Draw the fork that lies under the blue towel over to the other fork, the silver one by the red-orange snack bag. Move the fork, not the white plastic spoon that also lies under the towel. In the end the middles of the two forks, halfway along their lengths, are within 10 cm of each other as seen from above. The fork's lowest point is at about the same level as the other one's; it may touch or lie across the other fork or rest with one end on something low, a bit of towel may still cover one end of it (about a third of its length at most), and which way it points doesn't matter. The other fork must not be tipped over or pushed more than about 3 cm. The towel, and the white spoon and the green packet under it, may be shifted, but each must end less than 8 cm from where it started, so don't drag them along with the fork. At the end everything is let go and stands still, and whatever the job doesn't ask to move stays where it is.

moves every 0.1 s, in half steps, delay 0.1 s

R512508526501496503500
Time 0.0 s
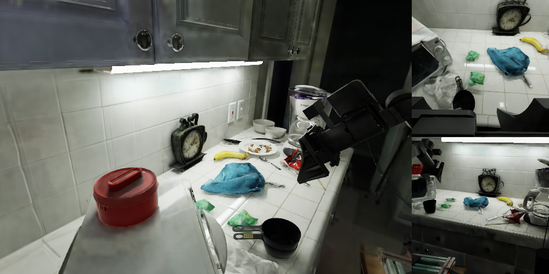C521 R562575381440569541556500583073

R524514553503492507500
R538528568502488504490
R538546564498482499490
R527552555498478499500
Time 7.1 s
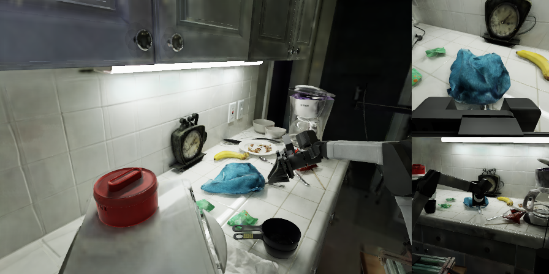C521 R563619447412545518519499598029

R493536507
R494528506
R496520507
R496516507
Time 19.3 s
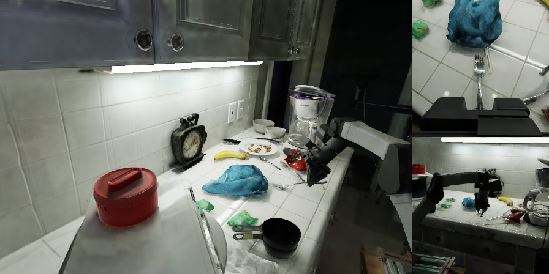C521 R601619441441581505517506598012

R503460499511498505490
R498482499505498503490
R494500501
R495502504
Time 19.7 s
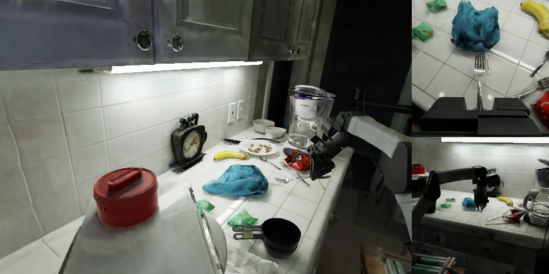C521 R602613440440579510516500599012

R496502502
R498502503
R498502503
R498502503
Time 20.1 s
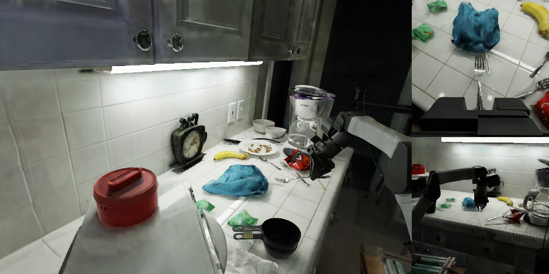C521 R602613440439579510516500599012

R498504503
R498502503
R498502503
R498502503
R499506502
R500508500
R500508500
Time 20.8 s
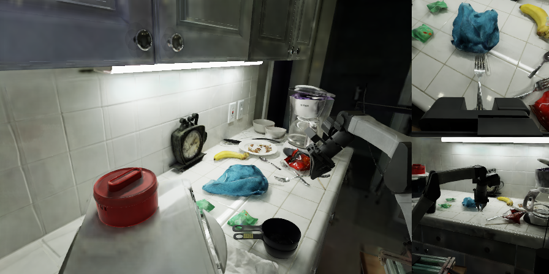C521 R602612441439579510516499599012

R500508500
R500508500
R500506500
R500504500
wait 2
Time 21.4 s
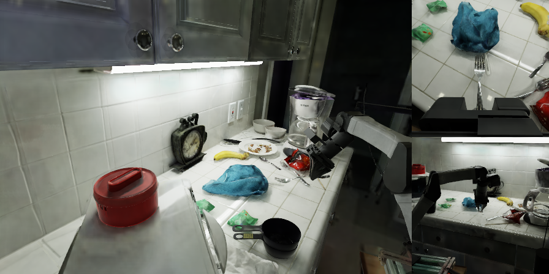C521 R602613441439579510516500599012

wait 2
R494498517501516503490
R491496534500532507490
R489500533499542509490
R490510513490544508490
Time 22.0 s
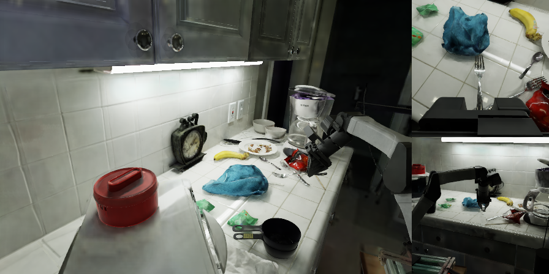C521 R600613447438576519524495597012

R491504499489546507490
R491484499497546505490
R490470501500546504490
R493470500500546504490
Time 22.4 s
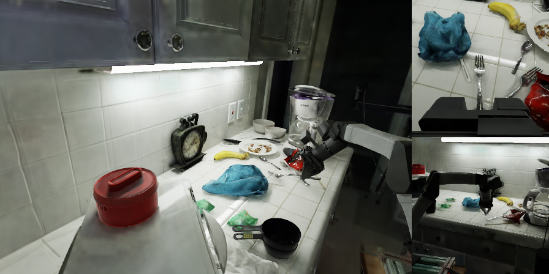C521 R598618452440574529543499590012

R494482501500546504490
R498494499499546502490
R499500497499548502490
R500498500499548502490
